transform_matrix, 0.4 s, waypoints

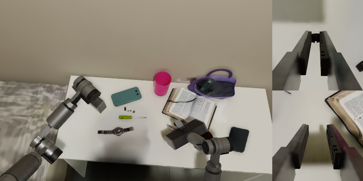R 441 -173 111, 53 28 -80, 53 -84 6, 21. L 531 210 76, 12 -5 -99, -60 -80 -3, 9. Camera 29 -11 1217, 47 2 -88, 7 -100 2
right matrix: 0.659 0.534 0.530 0.441 0.461 -0.843 0.277 -0.173 0.594 0.062 -0.802 0.111; gripper: 0.021
left matrix: 0.790 -0.600 0.122 0.531 -0.599 -0.799 -0.050 0.210 0.128 -0.033 -0.991 0.076; gripper: 0.009

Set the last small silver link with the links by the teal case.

right matrix: 0.659 0.533 0.531 0.441 0.461 -0.844 0.275 -0.173 0.594 0.063 -0.802 0.111; gripper: 0.020
left matrix: 0.923 -0.257 0.287 0.556 -0.246 -0.967 -0.072 0.067 0.296 -0.004 -0.955 0.070; gripper: 0.000
